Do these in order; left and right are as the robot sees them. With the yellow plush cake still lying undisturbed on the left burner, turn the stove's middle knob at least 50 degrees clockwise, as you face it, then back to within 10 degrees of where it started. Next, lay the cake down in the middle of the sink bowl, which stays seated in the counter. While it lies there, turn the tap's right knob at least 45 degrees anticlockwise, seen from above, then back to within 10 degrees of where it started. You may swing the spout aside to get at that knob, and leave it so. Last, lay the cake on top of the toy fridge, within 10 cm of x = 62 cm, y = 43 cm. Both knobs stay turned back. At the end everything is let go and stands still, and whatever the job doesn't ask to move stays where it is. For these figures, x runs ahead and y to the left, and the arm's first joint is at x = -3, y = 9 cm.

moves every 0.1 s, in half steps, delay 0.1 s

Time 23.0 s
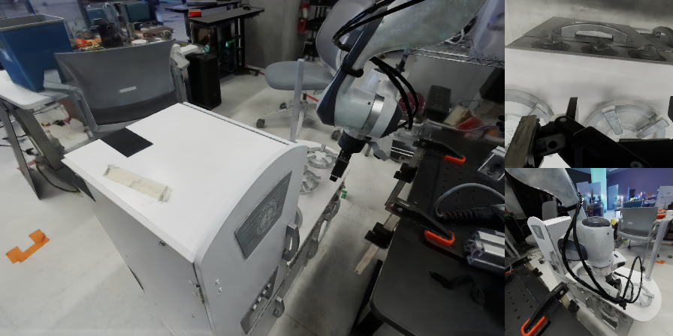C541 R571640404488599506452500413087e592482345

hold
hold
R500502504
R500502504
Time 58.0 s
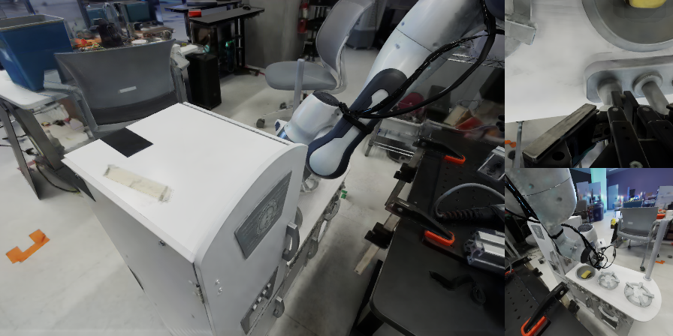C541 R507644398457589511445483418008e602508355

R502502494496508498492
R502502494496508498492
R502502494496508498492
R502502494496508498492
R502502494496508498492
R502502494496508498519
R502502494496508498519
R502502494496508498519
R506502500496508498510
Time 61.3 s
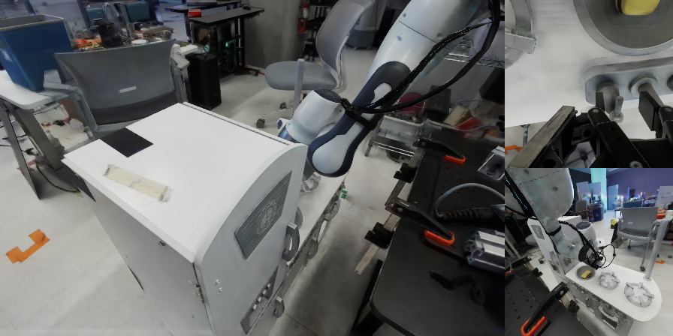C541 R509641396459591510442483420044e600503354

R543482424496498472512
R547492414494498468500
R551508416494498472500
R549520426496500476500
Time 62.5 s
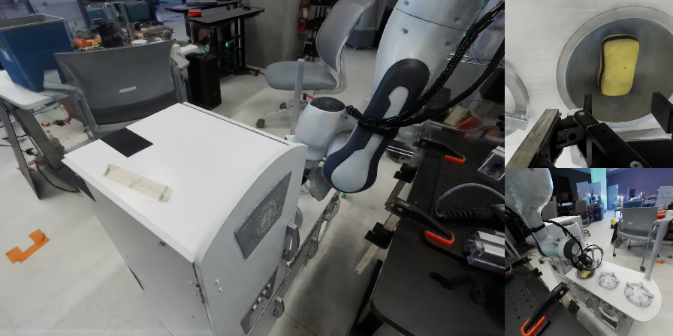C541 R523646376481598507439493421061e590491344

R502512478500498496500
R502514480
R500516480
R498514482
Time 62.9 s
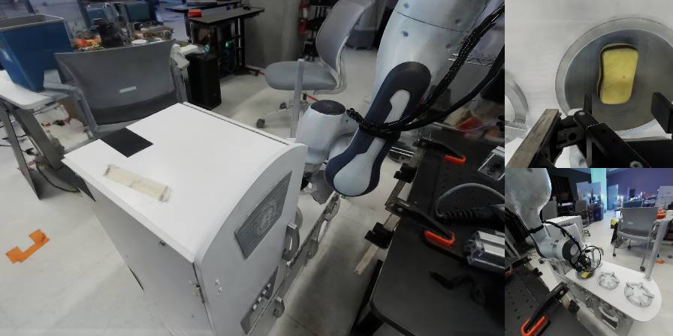C541 R525647374482598507439494421061e589491343

R496512484
R494510488
R492510490
R492508490
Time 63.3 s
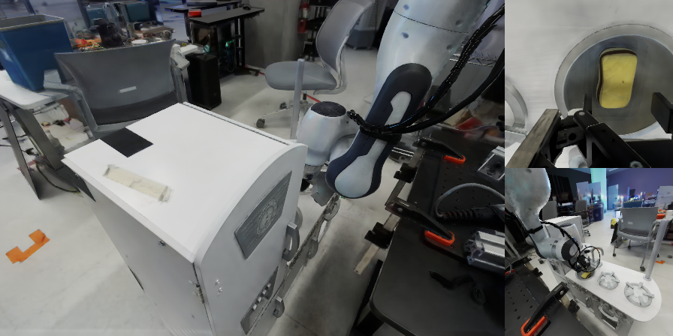C541 R525648373483598506439495421061e589492343

R492508490
R492508490
R494508494
R496508498
R496506502
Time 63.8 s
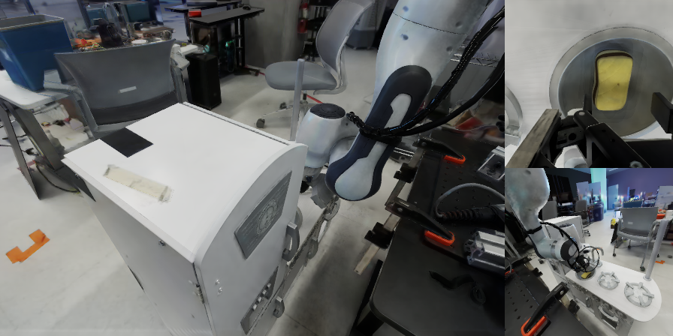C541 R525648371483598506440495420061e588492342

R496504506
R496502506
R494500504
R496500502
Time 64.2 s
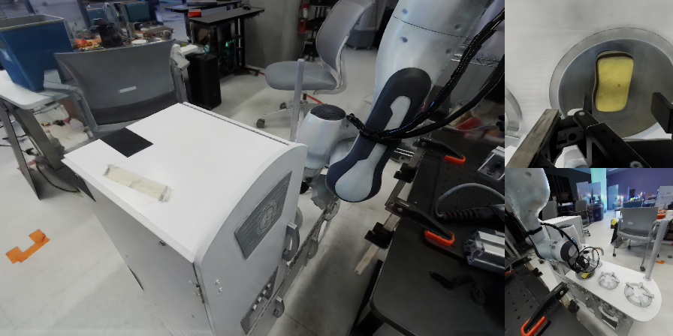C541 R525649372483598507440495420061e588492342

hold
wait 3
R498508500
R496516500498504500500
R490540502498508500500
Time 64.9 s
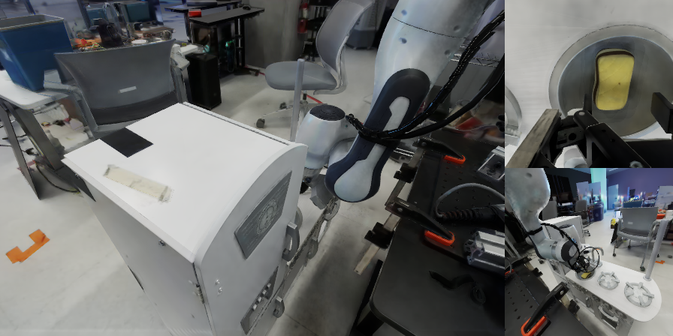C541 R524649372482598507440495420061e588493342

R486556502498510498500
R486552500498508498500
R486554498498508498500
R486550500498506498500
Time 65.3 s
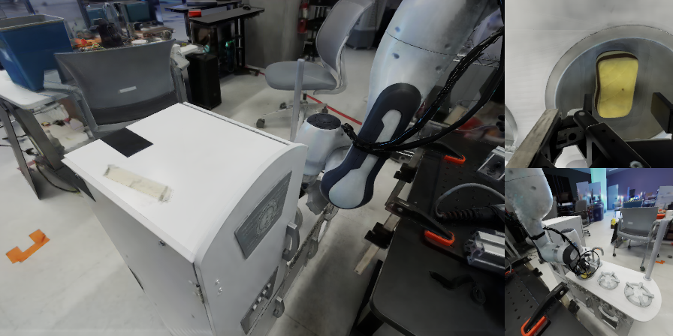C541 R523655372482598507437494423061e588499341

R486546502498506498500
R488540504
R488534502
R490530502
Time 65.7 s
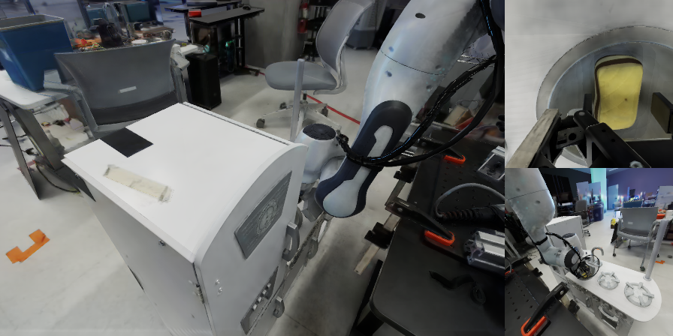C541 R522661373482598507435494424061e588506340

R492526500
R492524500
R494518500
R496516500
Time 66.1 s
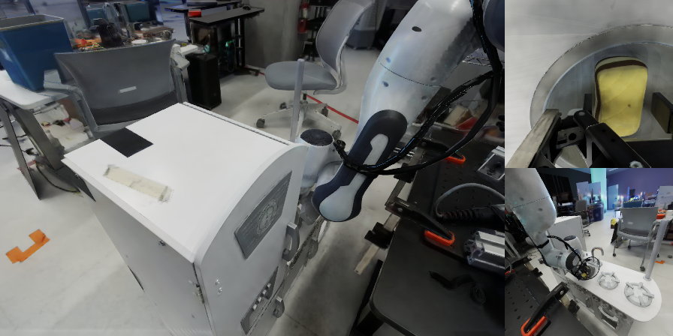C541 R521664373482598507435494425061e589510340

R496514498
R498512498
R498508498
R500504496
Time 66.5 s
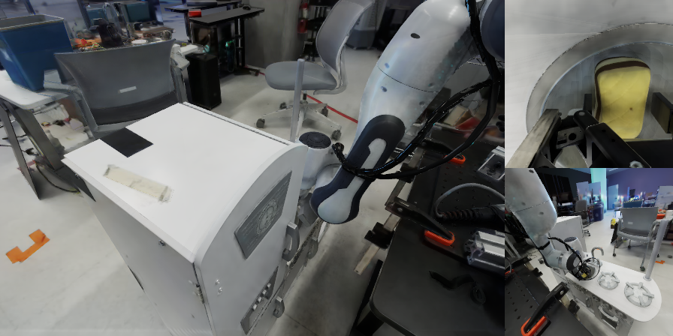C541 R520666373482598508434494425061e589513340

R500502496
R500502496
R502502496
hold
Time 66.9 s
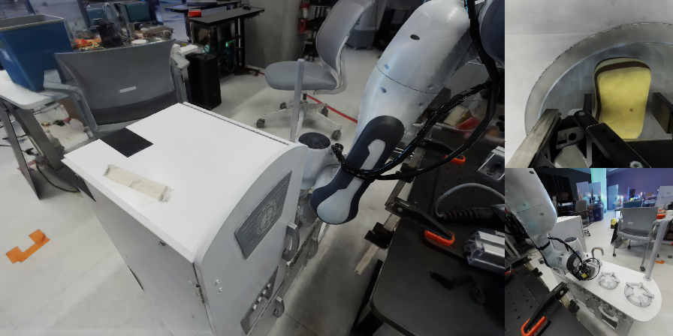C541 R520667373482598507434494425061e589513339

hold
hold
hold
hold
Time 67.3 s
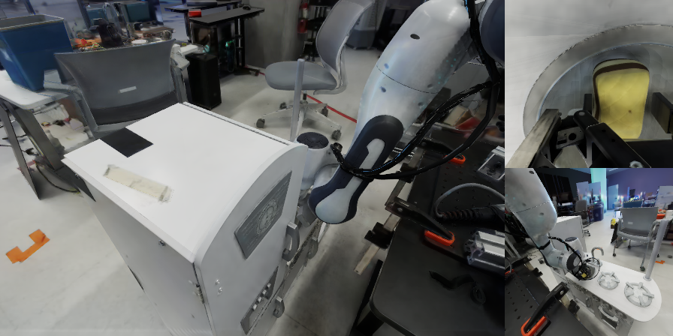C541 R520667373483598507434494425061e589513339

R500500500500500500460
R500500500500500500460
R500500500500500500460
R500500500500500500460
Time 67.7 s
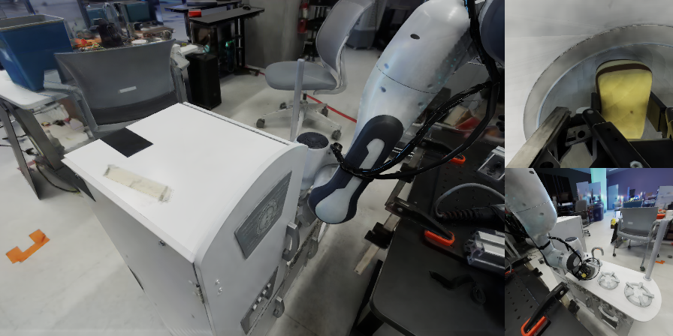C541 R520667373483598507434494425044e589513339

R500500500500500500460
R500500500500500500460
R500500500500500498460
hold
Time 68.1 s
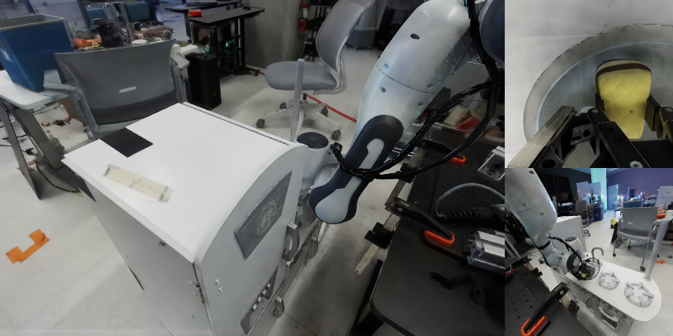C541 R520667373483598507434494425040e589513339

hold
hold
hold
R502492500
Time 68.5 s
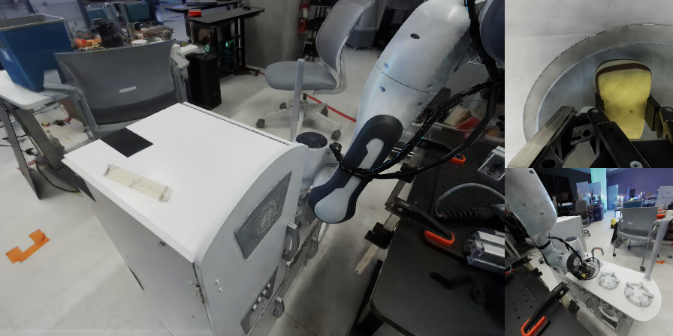C541 R520667373484598507434494426040e589512339

R502484500
R506464498
R510442498
R514412496
R520386494
R522358494
R526340492
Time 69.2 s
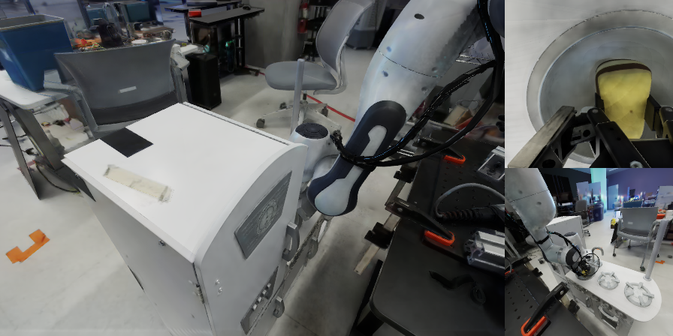C541 R519659373483598507434494425040e588505340

R526324494
R530362492
R534358490
R534352488
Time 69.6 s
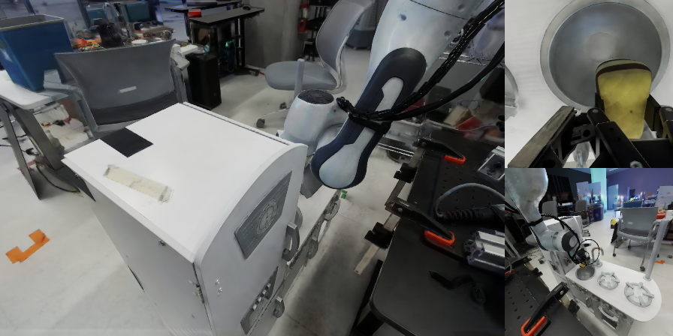C541 R517639374482598507435494425040e588486340

R530336490
R526318490
R528358486
R528354484
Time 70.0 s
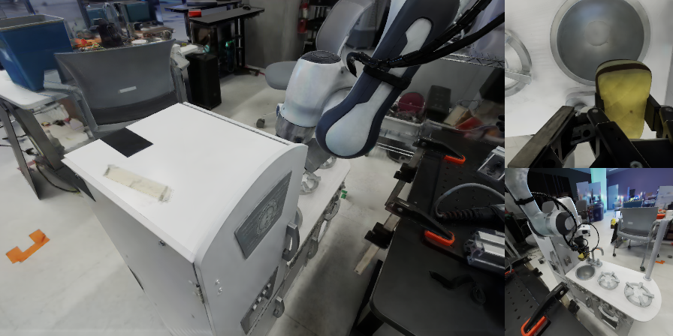C541 R516619375483598508435495424040e591470339

R528376482
R526386482496502498490
R524392482
R522396484
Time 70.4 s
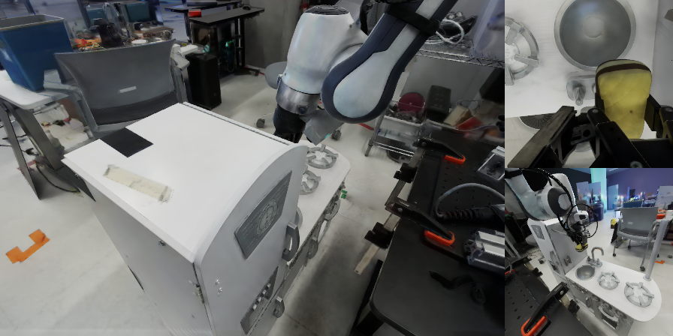C541 R516603374484598507435495424040e596456336

R520398484498500500490
R520400486
R520400488
R520400488
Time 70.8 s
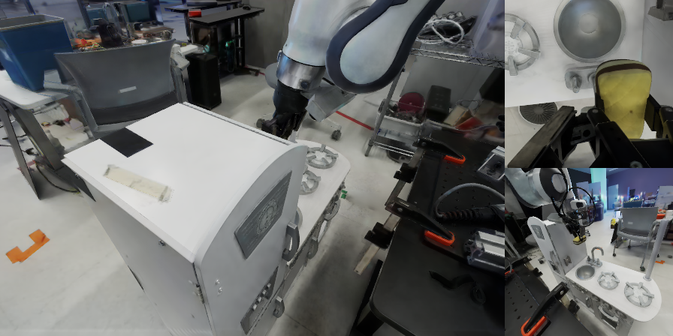C541 R515590373483598507435494425040e601448334

R510376484500496500490
R502354478
R488340466500494500490
R480336458500494498490
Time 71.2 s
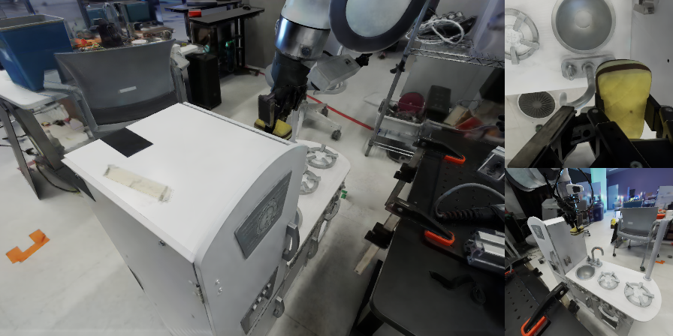C541 R512574371483598506436494424040e607440330

R465354444502494498490
R451372438504492496490
R443412435506494496490
R439442437508496494490
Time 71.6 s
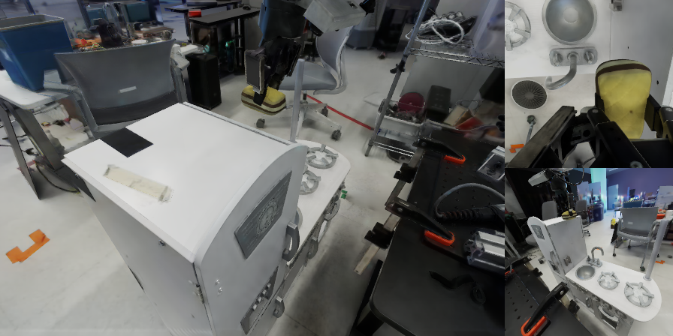C541 R505553362484599505440494420040e612432323

R439466441510498494490
R458482470510502496490
R452494476512502496490
R448500476512502494490
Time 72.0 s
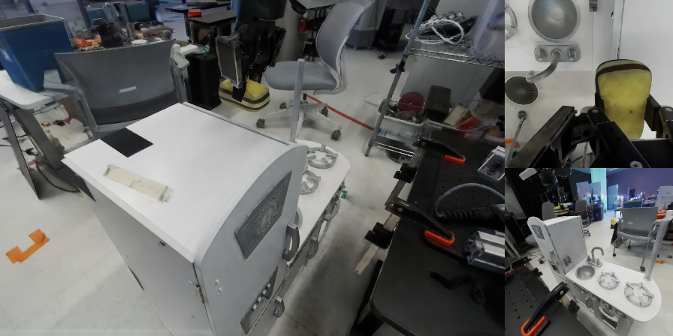C541 R496547351485599506443497418040e609432318

R436502467514500494490
R444502475512502494490
R440504473512502496490
R440506475512504496490
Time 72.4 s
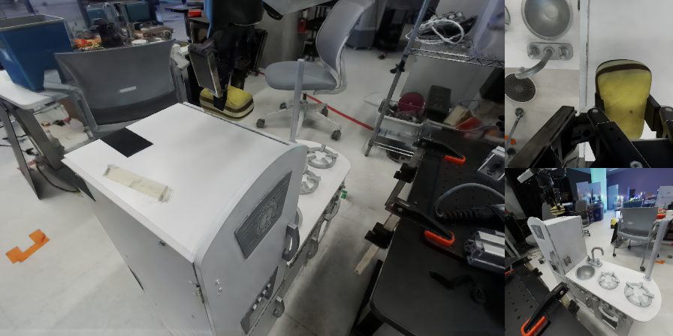C541 R489547342488599509445501416040e604435316

R440506477512504498490
R450506486510504498490
R456506490510504500490
R462506498510506500490
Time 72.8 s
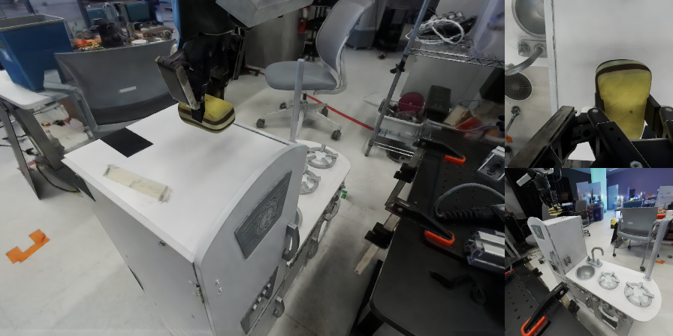C541 R482547335490599510446503416040e599439315

R466506502510506500490
R470504504508506500490
R474504506508506500490
R478502510508506502490
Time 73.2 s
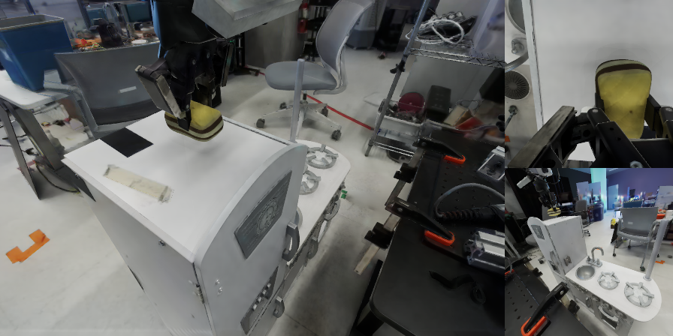C541 R478548332490599511447504415040e596441314

R480502510508506502490
R480502510508506502490
R480502510508506500490
R484500512508506500490
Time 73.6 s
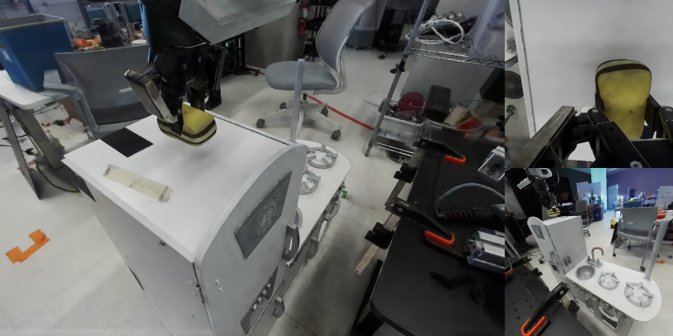C541 R476549330490599510447503415040e595443313

R488500516508506502490
R490500520510506502490
R494498522510506502490
R494498522508506502490
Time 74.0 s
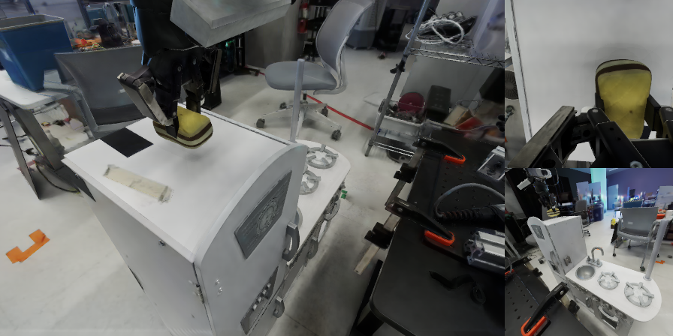C541 R475549329490599511447504416040e594444313

R494498522508506502490
R496498518506504502490
R496500510
R498500504
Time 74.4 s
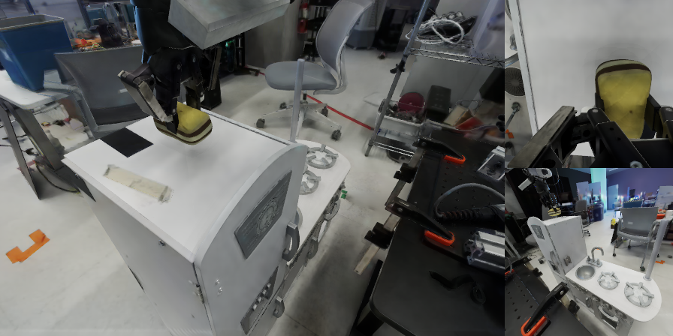C541 R474549331490599514445506417040e593444313

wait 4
R498504500
R498508500
R498520500
R498528500
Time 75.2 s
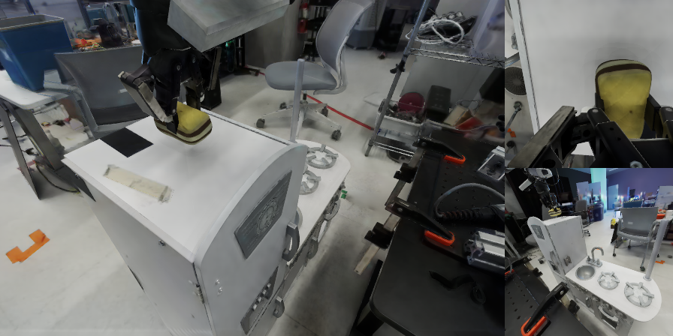C541 R474549331490598514445506417040e593445313

R498526500
R498526500
R500522498
R500520498
